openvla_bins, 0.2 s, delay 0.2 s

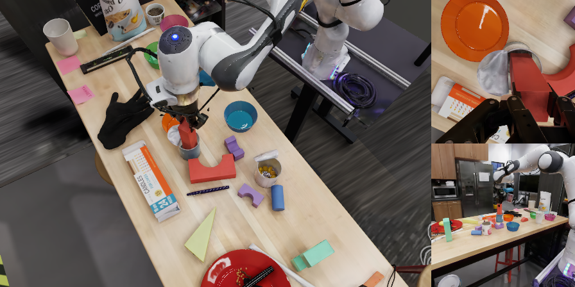R -84 -53 928, -1 47 88, 88 43 -22, 29. Camera 976, 0 -45 -89

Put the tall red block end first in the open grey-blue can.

128 131 132 128 128 128 0
